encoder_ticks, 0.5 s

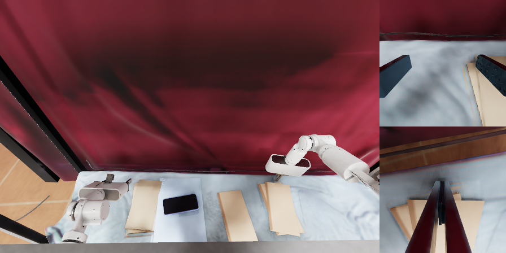R joints -42 69 44 -28 49 62 11, 526 -440 19, 9 -1 -100, -19 -98 -1, 0. L joints -81 -112 93 -97 20 43 4, 495 343 72, 70 -4 -71, -5 -100 0, 94. Torso joints 36. Base. Camera 57 -2 865, 71 0 -70, -1 -100 -1
1572,2836,2553,1733,2603,2754,2171,0,1131,771,3107,948,2273,2538,2090,94,36,0,0,2048

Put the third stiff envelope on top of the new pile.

1558,2819,2539,1685,2608,2765,2199,0,1131,771,3107,948,2273,2538,2090,94,36,0,0,2048
